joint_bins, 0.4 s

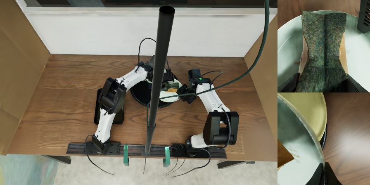R joints 2 80 59 -54 -14 49, 287 -202 133, 23 23 -95, -67 -67 -33, 3. L joints -36 119 99 -42 35 48, 354 -119 151, -2 -69 -73, -100 3 -1, 49. Camera -196 32 959, 53 2 -85, 3 -100 0

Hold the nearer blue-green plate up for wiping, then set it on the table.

127 129 128 129 127 127 0 132 141 135 132 129 132 119
